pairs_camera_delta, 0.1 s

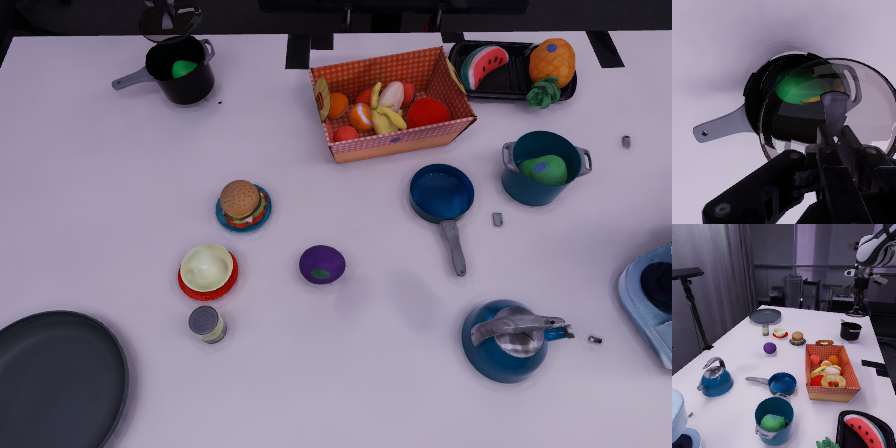R -291 -365 781, 9 43 90, 99 -12 -4, 11. Camera 721, 0 -45 -89

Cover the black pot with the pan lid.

position x=-16 y=+14 z=+19 rotation rx=-1.0 ry=-0.9 rz=-0.1 grip=-11
